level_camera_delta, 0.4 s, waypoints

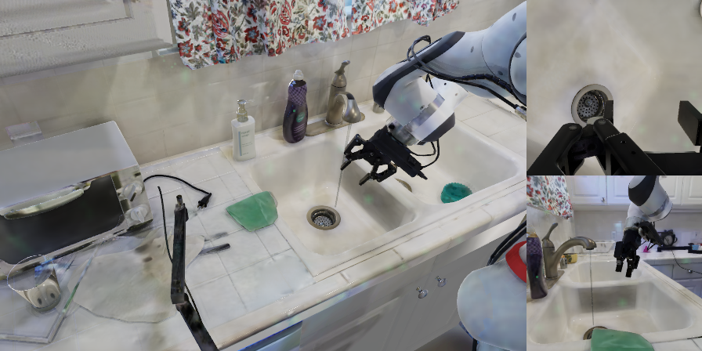R 245 682 817, -53 84 7, -78 -53 33, 63. Camera 957, 0 64 77, 100 0 0

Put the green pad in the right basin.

R393501479514475524499
